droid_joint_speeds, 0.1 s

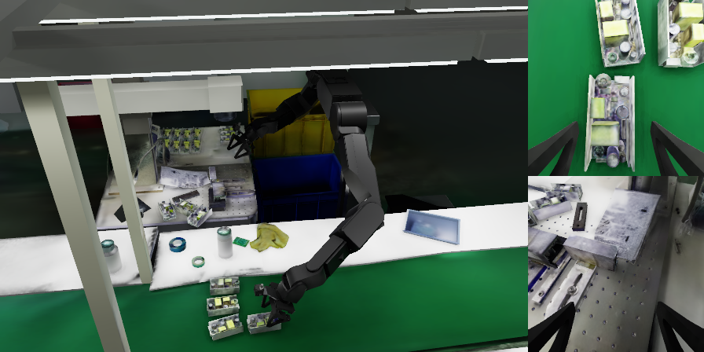R joints -10 43 41 -116 -37 -27 39, 406 -187 102, 76 28 -58, 35 -94 1, 80. L joints 1 -54 13 49 46 -34 -42, 344 670 16, 55 4 -84, 11 -99 3, 73. Camera 455 1631 1210, -9 -82 -56, -99 10 0

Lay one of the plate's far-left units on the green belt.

[0.00, 0.00, 0.00, 0.00, 0.00, 0.00, 0.00, 0.20, -0.23, -0.08, 0.32, 0.74, 0.37, 0.23, -0.58, 0.26]
